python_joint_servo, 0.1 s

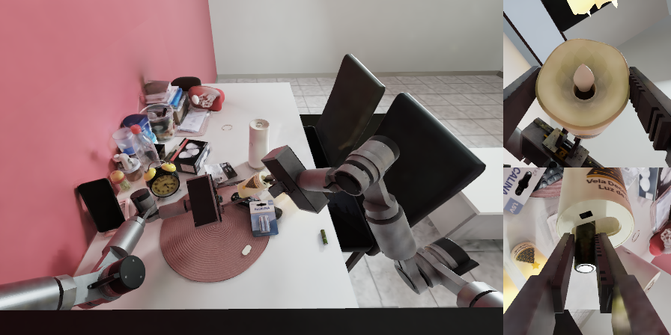R joints 145 -93 -121 -99 21 100 -93, 564 -54 203, 63 33 -70, 43 61 67, 13. L joints -120 -107 68 -45 -74 83 -42, 594 26 120, 22 -97 14, 85 26 47, 52. Torso joints 653. Base. Camera 143 -2 674, 71 0 -71, 0 -100 -1
right.servo_j([2.535, -1.622, -2.106, -1.720, 0.366, 1.752, -1.627])
right.gripper.move(0.013)
left.servo_j([-2.096, -1.866, 1.185, -0.781, -1.297, 1.453, -0.724])
left.gripper.move(0.052)
torso.move(0.653)
base.move(0.000, 0.000, 0.000)

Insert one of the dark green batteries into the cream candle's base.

right.servo_j([2.534, -1.624, -2.108, -1.720, 0.359, 1.752, -1.623])
right.gripper.move(0.038)
left.gripper.move(0.011)
